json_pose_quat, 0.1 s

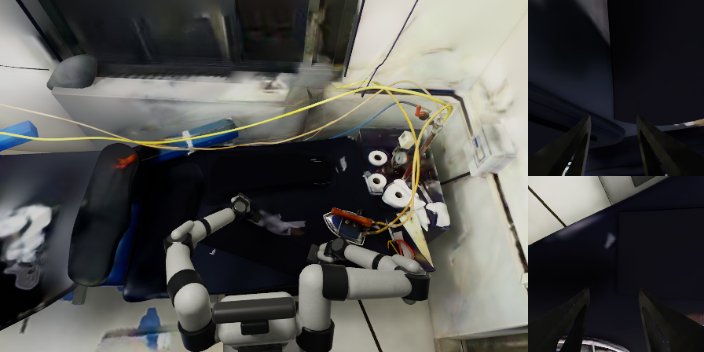R 247 -254 65, 0 -1 -100, 44 90 -1, 49. L 513 90 62, 19 28 -94, -83 55 0, 45. Camera -97 -33 1386, 51 -1 -86, -7 -100 -2
{"right": {"position": [0.247, -0.254, 0.065], "rotation": [0.001, -0.227, -0.974, 0.004], "gripper": 0.049}, "left": {"position": [0.513, 0.090, 0.062], "rotation": [0.152, -0.466, 0.868, 0.079], "gripper": 0.045}}

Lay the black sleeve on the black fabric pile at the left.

{"right": {"position": [0.245, -0.247, 0.052], "rotation": [0.003, -0.232, -0.973, 0.003]}, "left": {"position": [0.520, 0.097, 0.052], "rotation": [0.154, -0.465, 0.868, 0.080]}}
